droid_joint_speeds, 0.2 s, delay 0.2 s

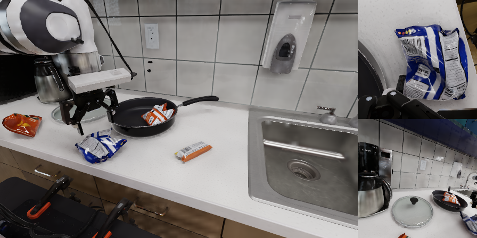R joints 3 -15 7 -165 4 151 -65, 343 56 91, 0 0 -100, -94 35 0, 88. Camera 9 -328 361, 83 31 -47, 35 -94 0

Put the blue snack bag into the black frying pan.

[0.01, 0.04, 0.01, -0.02, 0.00, 0.05, 0.01, 0.00]
